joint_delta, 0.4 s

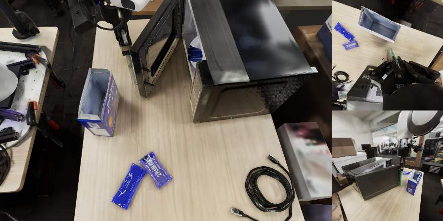R joints 28 -5 -28 -142 -3 138 -14, 459 3 233, -2 -1 -100, -28 96 0, 15. Camera 555 -446 705, 3 45 -89, 100 -6 0

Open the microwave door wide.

R510431540420465531596485
